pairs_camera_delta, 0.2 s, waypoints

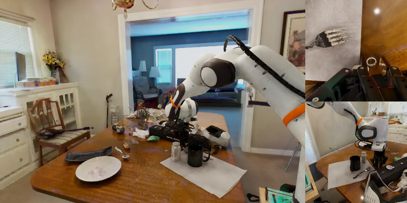R 200 283 1095, 7 97 22, -66 -13 74, 27. Camera 519, -1 -98 -19

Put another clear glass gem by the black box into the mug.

position x=-1 y=+0 z=+2 rotation rx=+0.2 ry=+0.0 rz=-0.1 grip=-1
